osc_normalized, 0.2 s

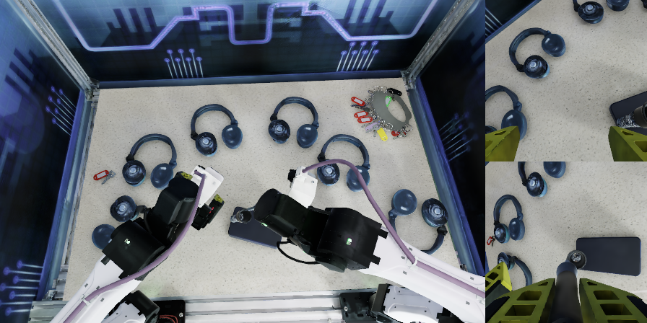R 216 -17 266, 52 29 -80, -26 -84 -47, 16. L 271 137 235, 68 -27 -69, -56 -79 -25, 68. Camera 38 42 917, 40 0 -92, -4 -100 -1

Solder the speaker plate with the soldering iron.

[0.000, 0.000, 0.005, 0.001, 0.001, 0.004, 1.00, 0.000, 0.000, 0.000, 0.000, 0.000, 0.000, -0.48]
